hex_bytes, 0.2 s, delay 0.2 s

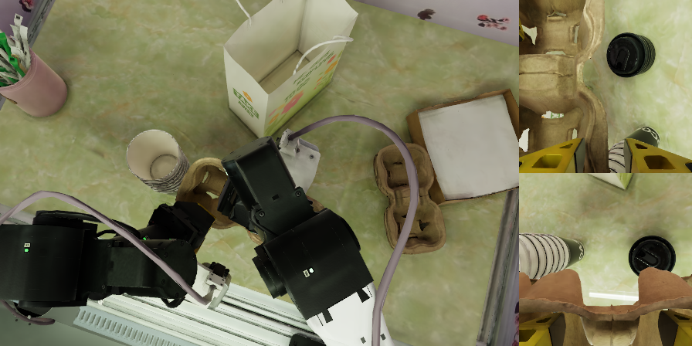R -5 600 110, -19 90 38, 89 32 -31, 58. L -86 611 66, 47 82 32, -47 54 -70, 26. Camera 888, -1 97 24, 100 1 0

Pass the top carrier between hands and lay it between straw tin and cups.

8008008008008008006457EC8058417F87DC7FCBA8
